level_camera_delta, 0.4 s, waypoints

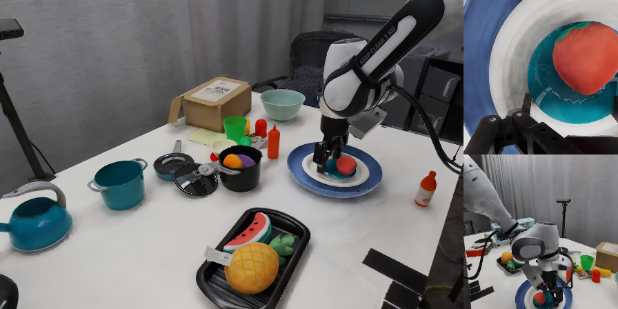R 269 487 715, 3 100 0, -70 2 -71, 82. Camera 500, -1 53 85, 100 2 0

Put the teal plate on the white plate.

R495496496499500503488
